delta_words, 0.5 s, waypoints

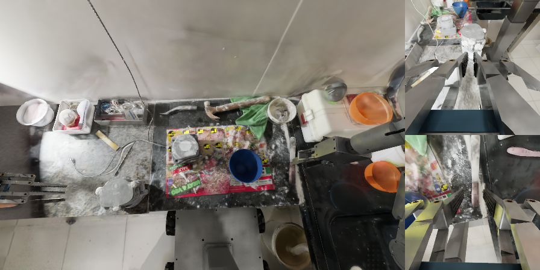R 359 593 105, 0 100 -1, 98 0 -20, 43. L -433 527 13, 79 62 -2, -2 0 -100, 12. Camera 683, 0 94 34, 100 0 0

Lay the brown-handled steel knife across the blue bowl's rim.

R right 1 down 23 near 1 cw 1 open 1 L right 0 close 1
